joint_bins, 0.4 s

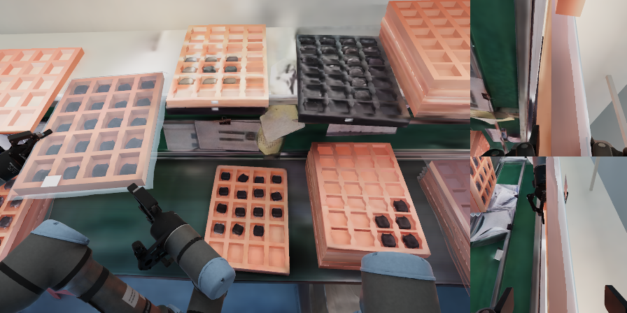R joints -10 -101 -104 24 59 -90, 384 305 519, 66 75 0, 0 0 100, 88. L joints -26 -131 -34 -210 18 97, 593 628 515, 73 -68 8, 2 14 99, 41. Camera -4 1 1138, 64 7 -76, 5 -100 -5

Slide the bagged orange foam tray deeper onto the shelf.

123 119 140 125 133 128 254 128 128 128 128 128 128 6
